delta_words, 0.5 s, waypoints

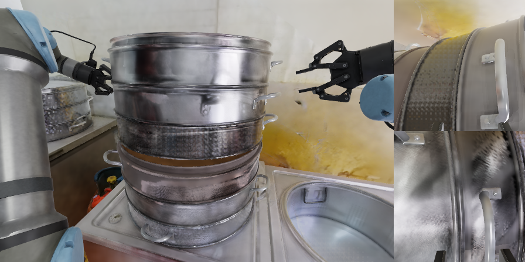R 272 80 502, -72 35 60, 22 93 -28, 43. L -342 163 854, 91 40 12, 41 -90 -11, 44. Camera 581, 0 40 92, 100 0 0

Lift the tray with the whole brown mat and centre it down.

R right 0 tipaway 0 open 1 L left 27 down 58 near 86 tipnear 11 cw 3 tipright 8 open 1
